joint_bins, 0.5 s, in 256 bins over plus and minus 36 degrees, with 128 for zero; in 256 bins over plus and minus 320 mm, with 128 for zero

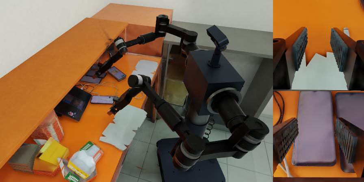R joints 2 44 -80 53 66 61, 747 -420 57, 67 -24 -71, -33 -94 0, 50. L joints -13 81 -73 104 -68 135, 617 3 88, 57 -23 -79, -38 -92 -1, 31. Torso joints 162. Base. Camera 533 811 945, -7 -75 -66, -100 9 0

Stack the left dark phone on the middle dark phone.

117 130 130 121 121 133 156 120 111 125 104 123 152 102 128 128 128 128
